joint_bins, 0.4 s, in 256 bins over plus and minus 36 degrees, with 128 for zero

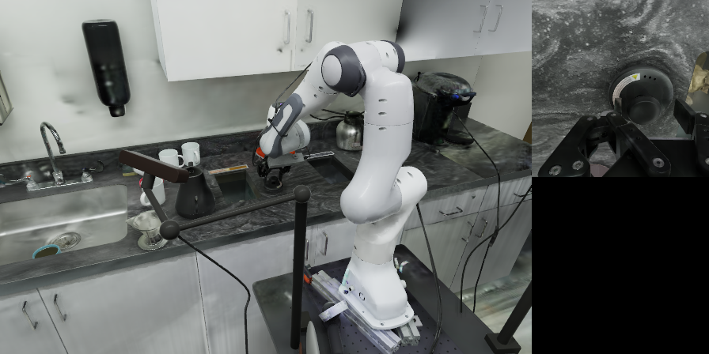R joints 12 9 0 -139 -5 160 15, 529 112 41, 19 1 -98, 1 100 1, 62. Camera -610 534 763, 82 -28 -50, -33 -95 0

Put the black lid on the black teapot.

128 128 128 128 128 128 128 179
